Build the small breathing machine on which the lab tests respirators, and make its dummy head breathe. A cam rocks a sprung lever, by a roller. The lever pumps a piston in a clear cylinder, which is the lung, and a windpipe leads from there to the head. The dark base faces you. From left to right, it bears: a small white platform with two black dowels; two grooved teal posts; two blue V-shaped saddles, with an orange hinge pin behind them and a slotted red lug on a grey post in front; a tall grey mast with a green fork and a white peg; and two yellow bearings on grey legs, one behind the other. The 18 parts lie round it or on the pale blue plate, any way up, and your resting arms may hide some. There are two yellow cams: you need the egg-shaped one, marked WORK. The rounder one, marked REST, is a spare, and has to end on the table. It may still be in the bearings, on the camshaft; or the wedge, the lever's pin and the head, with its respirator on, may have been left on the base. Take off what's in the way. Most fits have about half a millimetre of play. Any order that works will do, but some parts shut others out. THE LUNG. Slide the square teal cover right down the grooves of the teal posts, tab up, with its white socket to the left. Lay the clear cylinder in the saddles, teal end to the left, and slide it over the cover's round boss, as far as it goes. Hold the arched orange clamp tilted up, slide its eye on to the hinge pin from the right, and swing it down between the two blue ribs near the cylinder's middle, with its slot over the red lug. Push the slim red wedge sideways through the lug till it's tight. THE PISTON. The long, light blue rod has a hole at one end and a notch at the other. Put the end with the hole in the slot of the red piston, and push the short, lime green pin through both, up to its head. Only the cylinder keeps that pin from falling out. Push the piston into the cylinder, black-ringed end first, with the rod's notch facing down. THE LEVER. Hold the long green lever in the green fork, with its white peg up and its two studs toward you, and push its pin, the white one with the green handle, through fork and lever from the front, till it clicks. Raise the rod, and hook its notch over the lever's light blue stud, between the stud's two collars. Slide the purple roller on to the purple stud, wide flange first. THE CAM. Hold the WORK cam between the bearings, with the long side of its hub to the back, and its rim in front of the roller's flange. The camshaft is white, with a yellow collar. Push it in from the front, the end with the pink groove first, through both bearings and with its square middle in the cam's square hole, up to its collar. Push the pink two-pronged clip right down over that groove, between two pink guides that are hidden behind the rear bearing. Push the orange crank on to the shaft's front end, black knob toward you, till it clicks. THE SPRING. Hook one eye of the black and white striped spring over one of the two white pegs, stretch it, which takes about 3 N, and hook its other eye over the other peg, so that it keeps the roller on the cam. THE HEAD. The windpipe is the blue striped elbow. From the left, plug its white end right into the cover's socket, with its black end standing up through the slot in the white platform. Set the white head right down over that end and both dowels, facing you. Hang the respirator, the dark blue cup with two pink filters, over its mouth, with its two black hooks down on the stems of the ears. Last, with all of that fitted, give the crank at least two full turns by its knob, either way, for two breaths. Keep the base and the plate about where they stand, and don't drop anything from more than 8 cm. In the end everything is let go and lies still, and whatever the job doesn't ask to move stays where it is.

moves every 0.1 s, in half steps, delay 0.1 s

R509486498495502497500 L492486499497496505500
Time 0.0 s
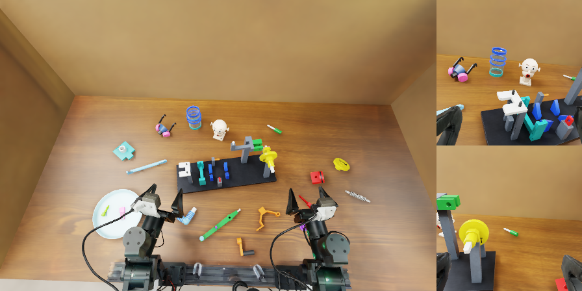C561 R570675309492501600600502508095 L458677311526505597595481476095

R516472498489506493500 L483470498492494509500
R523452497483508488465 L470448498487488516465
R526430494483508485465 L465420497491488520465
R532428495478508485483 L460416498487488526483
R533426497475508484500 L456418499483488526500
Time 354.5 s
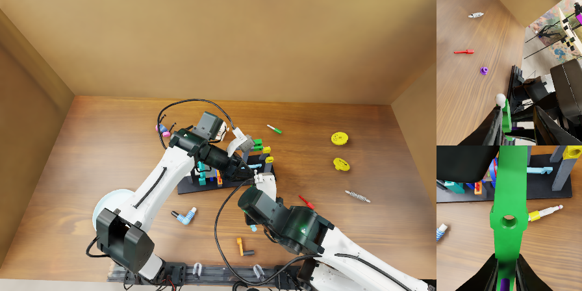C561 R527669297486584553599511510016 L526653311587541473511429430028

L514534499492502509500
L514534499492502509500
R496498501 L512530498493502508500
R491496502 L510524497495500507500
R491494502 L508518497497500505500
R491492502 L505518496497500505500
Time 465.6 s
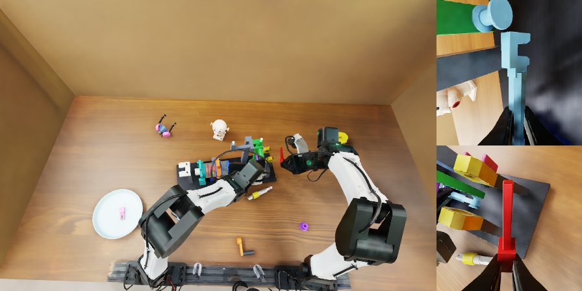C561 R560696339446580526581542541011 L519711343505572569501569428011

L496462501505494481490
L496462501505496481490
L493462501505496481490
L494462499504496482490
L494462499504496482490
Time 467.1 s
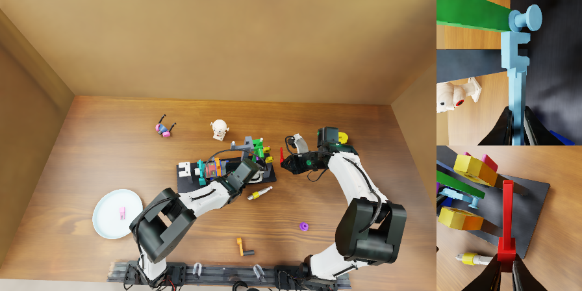C561 R560696339446580526581542541011 L519707344514569571512570430011

L493464498504498482490
L493464498504498482490
L493466498504498482490
L493466498505498483490
L493466498505498483490
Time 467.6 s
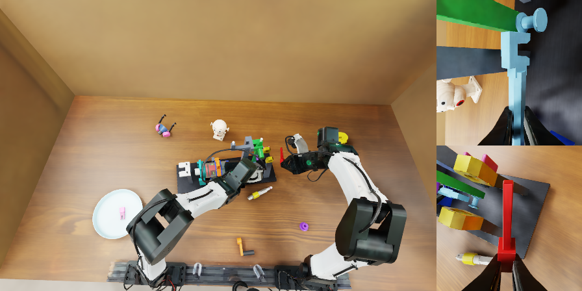C561 R560696339446580526581542541011 L519706344518568571516570430011

L493466498505498483490
L493464498504498482490
L493472498503498485490
L494480499502498486490
L494488499501498489490
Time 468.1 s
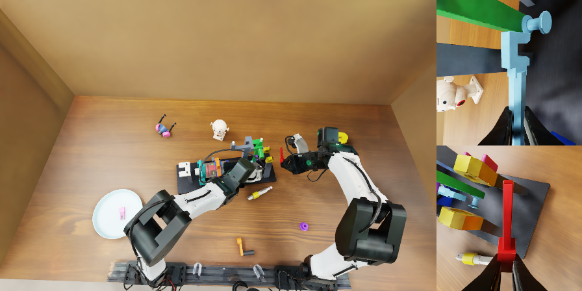C561 R560696339446580526581542541011 L519705344520567572518570430011

L494494499500498490490
L493496498499500493490
L493496498499500493490
L493496498499500493490
L493496498498500494490
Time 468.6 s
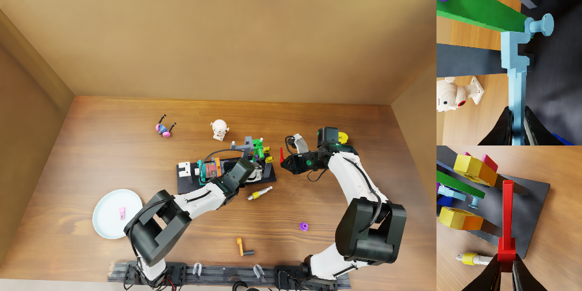C561 R560696339446580526581542541011 L519705344520566572519570431011

L492496499498500494490
L492496499499500493490
L493496498
L493496498
L494498499
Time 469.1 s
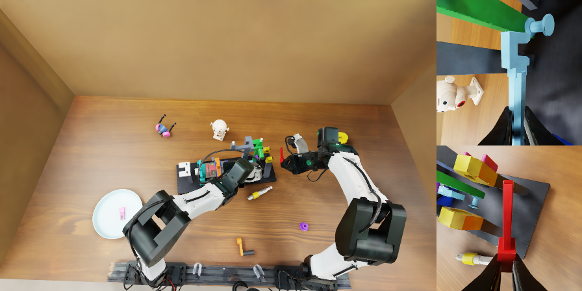C561 R560696339446580526581542541011 L519705344522566572520569431011

L496498498
hold
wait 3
L511502491501502502490
L522504483502506503490
L529490492504504499490
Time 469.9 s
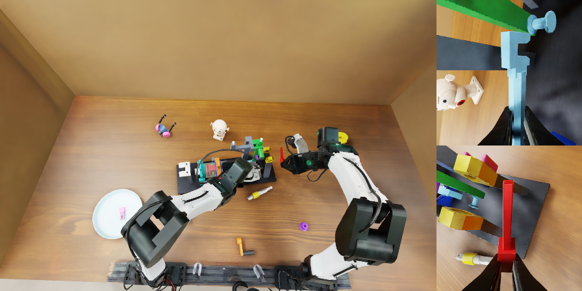C561 R560696339446580526581542541011 L519705344523566572521569431011

L538476503506502495490
L540476502506502495490
L542476502505502496490
L534486501
L531492501
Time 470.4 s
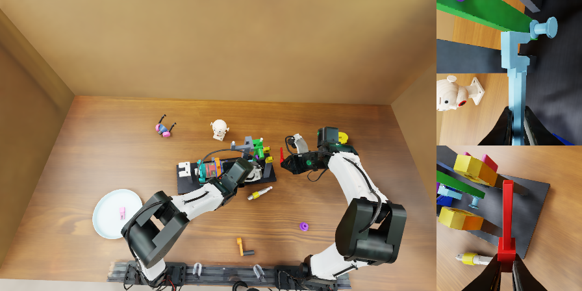C561 R560696339446580526581542541011 L519704344523565572522569431011

L527498499503504500490
L524502499
L518504501502504503490
L512504503501502504490
L512506503
L512504503
L512504503
L512504503
L512504503
L512504503
L512504503
L511502501
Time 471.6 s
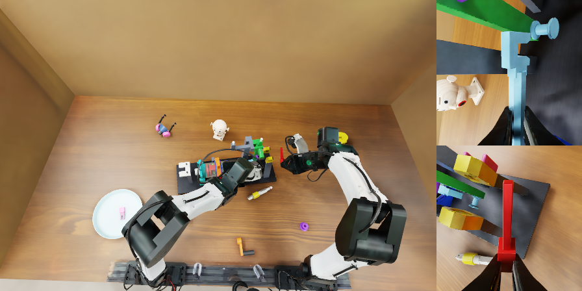C561 R560696339446580526581542541011 L520705344522565572522569431011

L511498501
L508498501
L504498502
hold
hold
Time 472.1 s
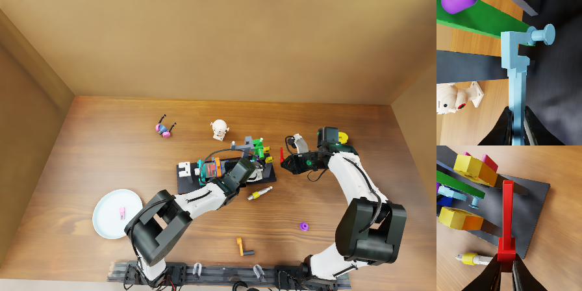C561 R560696339446580526581542541011 L521705344522565572521569431011

L518488501502502496490
L531482501503504495490
L537476499504506492490
L528478500504504492490
L517480502503500495490
L514482504505498496490
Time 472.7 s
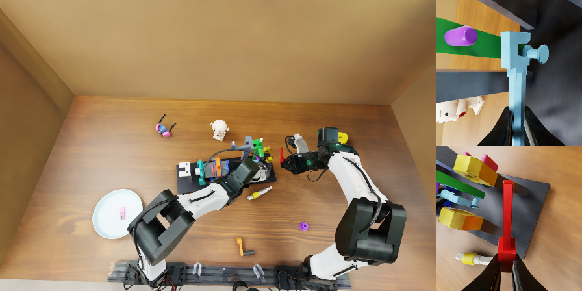C561 R560696339446580526581542541011 L525704344524565572520570431011

L514482504
L514482504503496495490
L505488503503496498490
L498494504502496499490
L494498502
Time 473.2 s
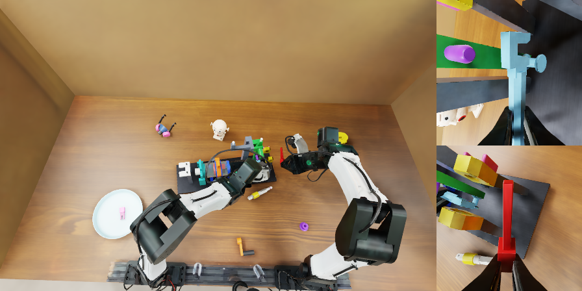C561 R560696339446580526581542541011 L526704344525565572519569431011

L491502502500496500490
L485504504
L479504506500494503490
L479506506500494503490
L479504506500494503490
L479504506500494503490
L479504506500494503490
L481504505500494503490
L481504505500494503490
L484504505
L485504504
L490502503
L491502502
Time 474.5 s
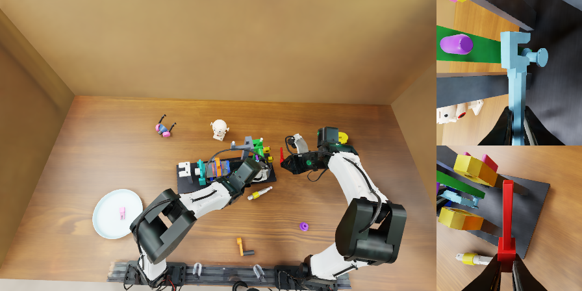C561 R560696339446580526581542541011 L525704344523565572519570431011

L494502502
L496502501
hold
hold
hold
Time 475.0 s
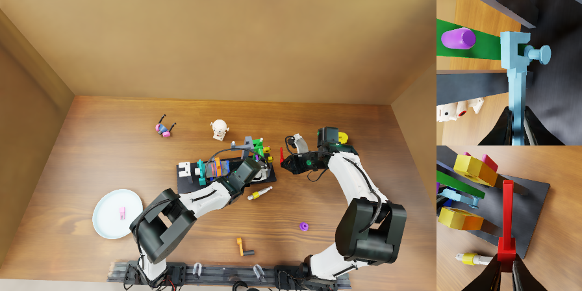C561 R560696339446580526581542541011 L524704344522565572520570431011

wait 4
L513490497502502499490
L526480497504504499490
L526480497
L523482500503502500490
L523482500
L526482500504502502490
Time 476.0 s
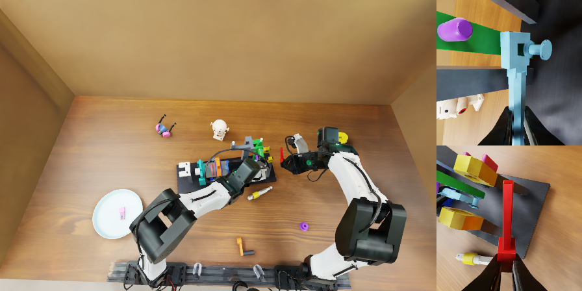C561 R560696339446580526581542541011 L524705344521566573520570431011

L527482502
L527484502
L524484501504502502490
L518484501
L517484502
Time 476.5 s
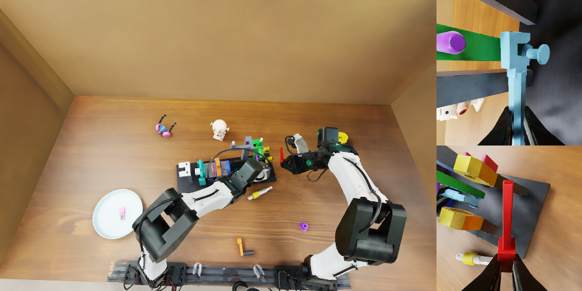C561 R560696339446580526581542541011 L525705344518566573518570431011

L518484501503502500490
L516488500
L510492500502502503490
L506496501
L503498500
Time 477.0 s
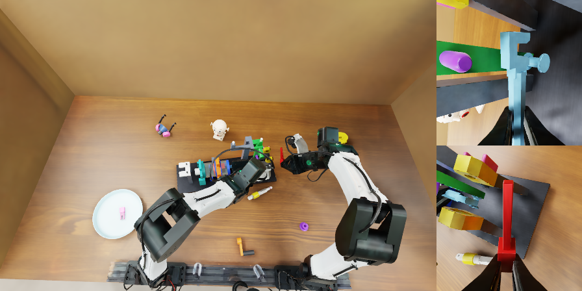C561 R560696339446580526581542541011 L526704344518566573517571432011

L500500500501500504490
L494506499
L492510499498500504490
L488514497497500505490
L483516498497500505490
L485516497497500505490
L485516497497500505490
L485516497497500505490
L485516497497500505490
L485516497497500505490
L485516497497500505490
L485516497497500505490
L485516497
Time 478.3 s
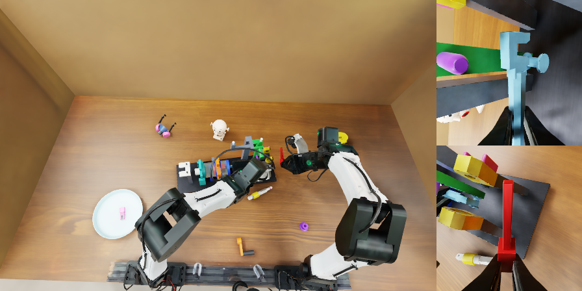C561 R560696339446580526581542541011 L526704344518566573516571432011

L488514497
L492512496
L493508498
L494506499
L494506499
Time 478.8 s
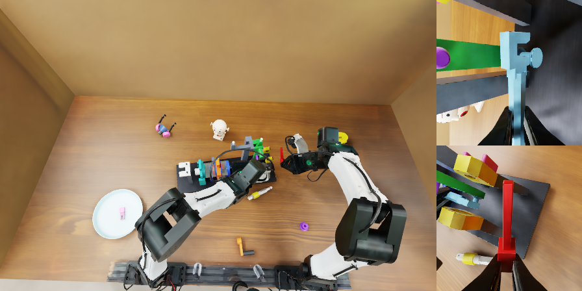C561 R560696339446580526581542541011 L526706344517567572514571431011

L497504500
L497504500
L499504498
L499504498
L499504498
L499504498
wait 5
L488500502500496500490
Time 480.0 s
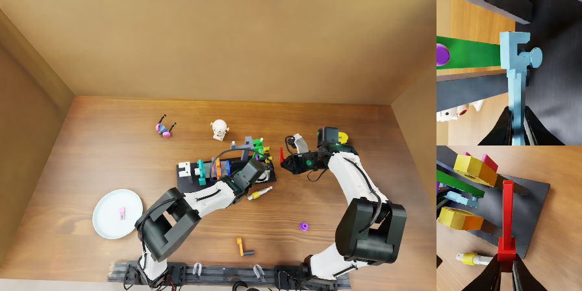C561 R560696339446580526581542541011 L525706344517567572515571431011

L477498503500490500490
L478486502503490498490
L484474502505492496490
L494478502503496495490
L501484502502498493490
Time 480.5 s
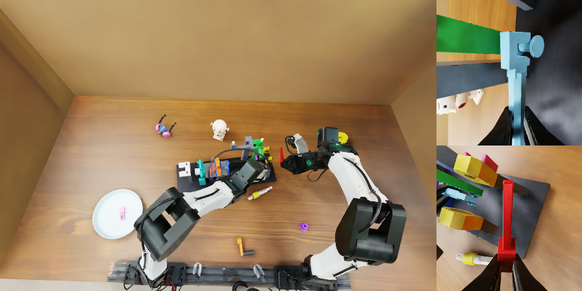C561 R560696339446580526581542541011 L522707344513568572516571431011

L504490502502500496490
L506496501
L512494498501502494490
L518492496501504494490
L520490497501504494490
L519490498501502494490
L516490500502502493490
L516490500502502493490
L516490500501502494490
L517490499501502494490
L516490500502502493490
L516490500502502493490
L513490500501502494490
L512492498
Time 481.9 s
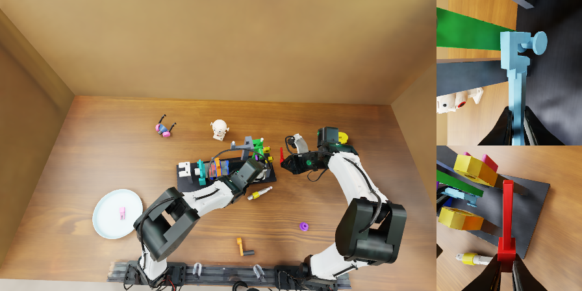C561 R560696339446580526581542541011 L522707344513568573516571431011

L512492498
L512492498
L512492498
L512492498
L510492500
L510494500
L507494499
L503496500
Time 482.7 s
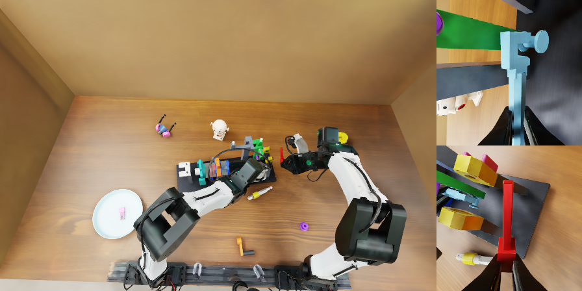C561 R560696339446580526581542541011 L523706344515567572516570431011

L501496502
L501496502
hold
hold
hold
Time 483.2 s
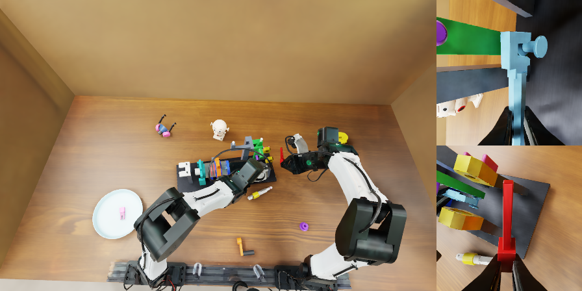C561 R560696339446580526581542541011 L524706344516567572517570431011

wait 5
L502490506503498500490
L509482511506498501490
L507484509505498503490
L503492508505500506490
L502496506503500508490
L501498504505500509490
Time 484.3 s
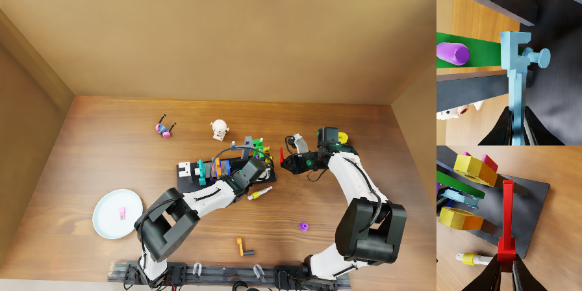C561 R560696339446580526581542541011 L525704344517567572518570431011

L502498503505500509490
L502500503505500509490
L502500503504500512490
L500502503504500512490
L495504504504500512490
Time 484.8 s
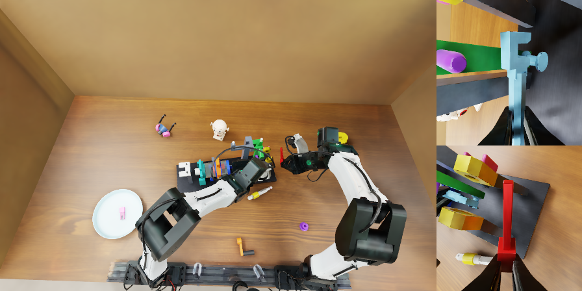C561 R560696339446580526581542541011 L526705344516568572517570430011

L490508503503500510490
L486512501502500512490
L481518502500500513490
L478520502500498513490
L480520501500500513490
L478520502500500513490
L478520502500500513490
L480520501500498513490
L480520501500498513490
L478520502500498513490
L480520501500498513490
L480516501502498512490
L483512501502498509490
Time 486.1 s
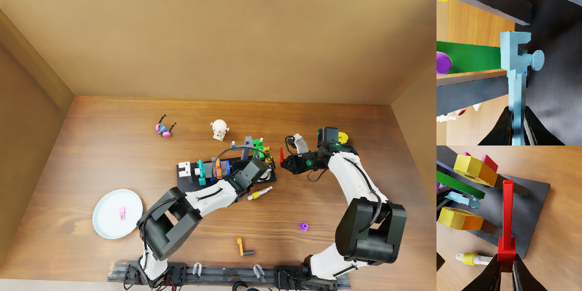C561 R560696339446580526581542541011 L526706344515568572515570430011

L484510500501498507490
L490506500
L494504502
L496504501
L497504500
